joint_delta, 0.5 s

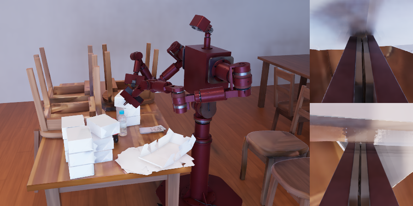R joints 132 -68 -74 -108 40 138 -54, 373 -387 192, 26 26 -93, 87 -49 11, 0. L joints 10 112 9 -52 -82 30 53, 471 -220 189, 23 -74 -63, -66 36 -66, 0. Camera 949 1677 903, -32 -88 -34, -94 34 0

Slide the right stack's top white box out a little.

R485498500502505481488500 L512495494504481493532500
